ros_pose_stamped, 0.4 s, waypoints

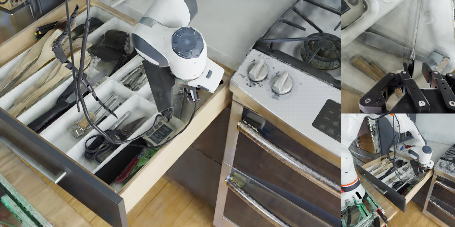R 605 -156 -107, 36 29 -89, 41 80 43, 34. Camera -77 -723 827, 47 44 -76, 68 -73 0
pose: {position: {x: 0.6048, y: -0.1561, z: -0.1071}, orientation: {x: 0.250, y: 0.938, z: 0.193, w: 0.142}}
gripper: {position: 0.0338}

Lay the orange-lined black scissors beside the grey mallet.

pose: {position: {x: 0.6040, y: -0.1539, z: -0.1062}, orientation: {x: 0.250, y: 0.938, z: 0.198, w: 0.138}}
gripper: {position: 0.0333}
